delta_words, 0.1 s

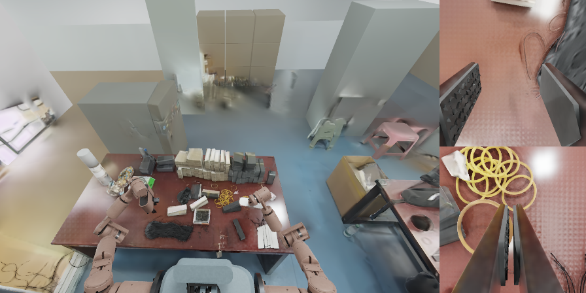R 186 1184 583, 8 93 37, 98 -1 -19, 2. L -461 1145 552, 5 100 1, 23 0 -97, 47. Camera 1249, -1 71 70, 100 2 0

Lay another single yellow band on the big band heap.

R left 48 up 14 away 21 tipaway 1 ccw 3 close 2 L right 0 open 1
